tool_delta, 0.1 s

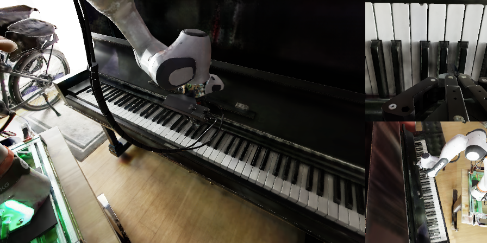R 30 499 486, 1 100 0, -85 1 53, 1. Camera 530, -3 70 72, 100 4 0

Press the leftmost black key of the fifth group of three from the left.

R507412485499502501499
